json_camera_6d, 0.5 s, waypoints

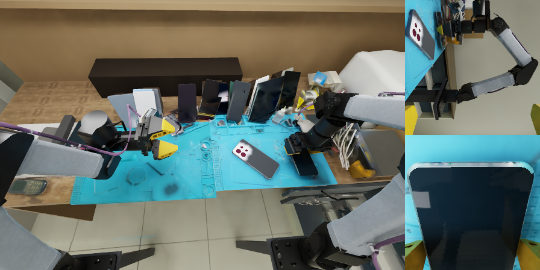R 366 61 621, -5 56 83, 100 -3 8, 72. L -86 12 472, 100 -3 7, 4 -55 -84, 92. Camera 565, 4 -53 -85
{"right": {"position": [0.366, 0.061, 0.621], "rotation": [-0.073, -0.827, 0.557, 0.996, -0.034, 0.079], "gripper": 0.072}, "left": {"position": [-0.086, 0.012, 0.472], "rotation": [-0.065, -0.837, 0.543, 0.038, -0.546, -0.837], "gripper": 0.092}}

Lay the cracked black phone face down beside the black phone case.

{"right": {"position": [0.367, 0.058, 0.626], "rotation": [-0.072, -0.844, 0.531, 0.997, -0.040, 0.071], "gripper": 0.065}, "left": {"position": [-0.087, 0.012, 0.472], "rotation": [-0.074, -0.837, 0.542, 0.047, -0.546, -0.837], "gripper": 0.093}}
